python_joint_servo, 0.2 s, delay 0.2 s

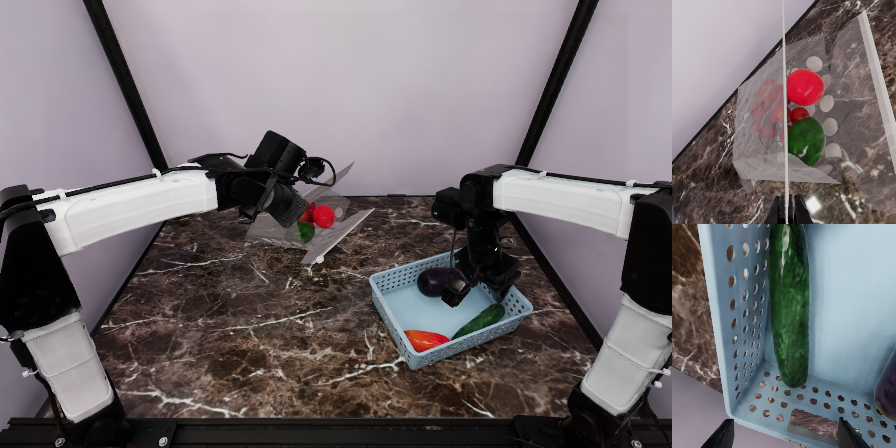R joints 34 101 80 -84 12 -89, 241 -298 123, -11 -29 -95, 85 47 -24, 59. L joints -45 101 92 -37 -25 13, 391 112 237, 74 -14 -66, -54 -71 -45, 1. Camera -180 8 658, 77 1 -64, 0 -100 -1
right.servo_j([0.598, 1.756, 1.405, -1.471, 0.204, -1.558])
right.gripper.move(0.059)
left.servo_j([-0.790, 1.765, 1.599, -0.639, -0.442, 0.230])
left.gripper.move(0.001)

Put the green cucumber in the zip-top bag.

right.servo_j([0.571, 1.802, 1.354, -1.399, 0.198, -1.577])
right.gripper.move(0.058)
left.servo_j([-0.785, 1.763, 1.596, -0.637, -0.445, 0.234])
left.gripper.move(0.000)
